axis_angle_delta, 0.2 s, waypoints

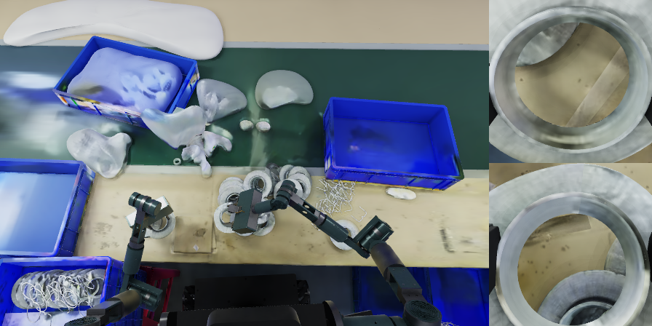R 404 57 134, 10 62 -78, 97 -23 -6, 68. L 406 344 90, 1 -1 -100, 49 -87 1, 70. Camera 77 13 1282, 43 -2 -90, -5 -100 0

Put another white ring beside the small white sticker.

right position: -2.0 6.4 -2.1; rotation: -0.49 -0.29 0.82 4.7; gripper: 6.3
left position: 1.0 4.0 0.0; rotation: 0.00 0.00 1.00 13.9; gripper: 6.6
